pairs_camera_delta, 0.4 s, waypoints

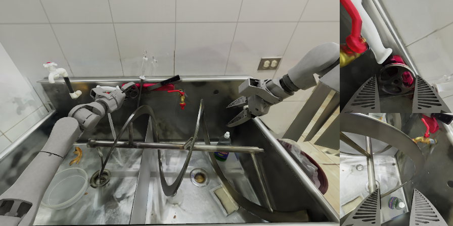R 270 13 617, -34 41 84, 22 -84 50, 83. L -235 -128 797, 24 -43 87, 49 -72 -49, 97. Base. Camera 838, -1 -81 -58

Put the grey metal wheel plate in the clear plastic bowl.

R: position x=+0 y=+0 z=+0 grip=+1 | L: position x=+1 y=+3 z=-4 rotation rx=+0.0 ry=+0.1 rz=+0.1 grip=-41 | base forward=+0 left=+0 turn_left=+0.0
